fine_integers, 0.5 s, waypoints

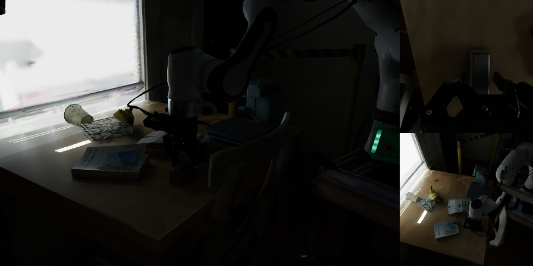R 308 578 21, 1 1 -100, 96 28 1, 62. Camera -438 1104 449, 75 -58 -33, -62 -79 0
30780,57790,2145,18795,25168,141,6214

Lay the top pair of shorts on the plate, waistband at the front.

34798,55104,11113,17609,26022,-7,6171
